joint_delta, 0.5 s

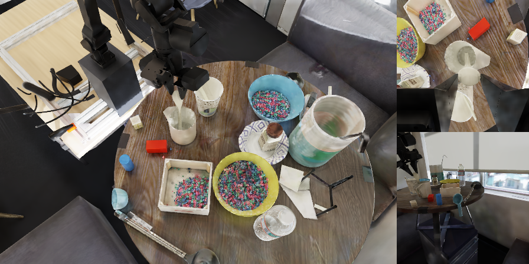R joints 3 103 92 -65 9 86, 392 -7 166, 27 -14 -95, -96 -11 -25, 30. Camera 703 -281 744, -30 34 -89, 75 66 1

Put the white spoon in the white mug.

R496500456546498494524
